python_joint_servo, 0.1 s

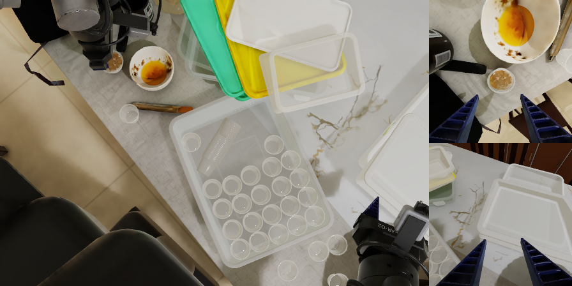R joints -6 -42 -4 -136 -37 73 -80, 430 -252 176, 76 21 -61, 33 -94 9, 55. L joints -56 96 -71 -108 90 62 105, 293 405 82, 0 0 -100, -71 -70 0, 66. Camera 204 -4 965, 11 10 -99, 68 -74 0
right.servo_j([-0.112, -0.731, -0.061, -2.375, -0.640, 1.283, -1.405])
right.gripper.move(0.055)
left.servo_j([-0.969, 1.682, -1.232, -1.893, 1.570, 1.085, 1.834])
left.gripper.move(0.066)

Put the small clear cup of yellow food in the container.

left.servo_j([-0.951, 1.651, -1.248, -1.875, 1.541, 1.061, 1.821])
left.gripper.move(0.063)
